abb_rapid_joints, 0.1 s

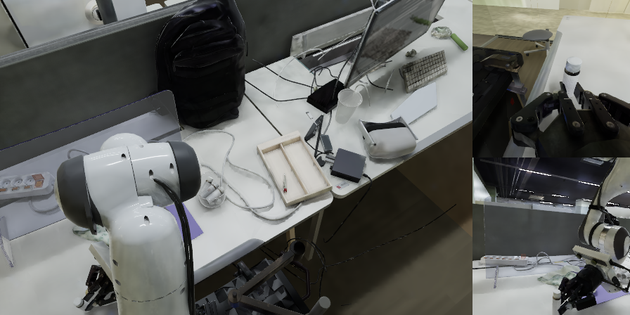R joints -28 32 20 -145 63 124 8, 314 160 57, -17 88 -44, 98 19 0, 22. Camera -114 -67 1078, 51 -32 -80, -53 -85 0
MoveAbsJ [-28.2,31.9,19.9,-145.4,63.5,123.9,8.0], vmax, fine, tool0;
g_MoveTo 21.7;

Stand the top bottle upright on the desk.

MoveAbsJ [-28.2,39.1,18.6,-141.4,63.1,124.8,5.7], vmax, fine, tool0;
g_MoveTo 0.2;
